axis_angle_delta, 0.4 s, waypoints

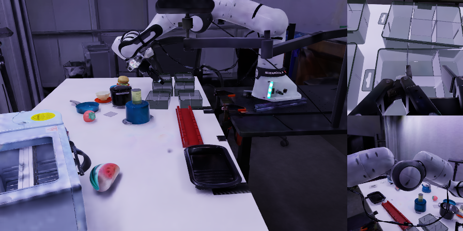R 491 -331 71, -75 -3 -66, -5 100 1, 48. Camera 500 1313 534, -4 -92 -38, -100 5 0

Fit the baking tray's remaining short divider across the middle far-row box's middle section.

position: 0.0 0.0 -0.1; rotation: 0.14 0.16 0.98 0.4; gripper: 6.2
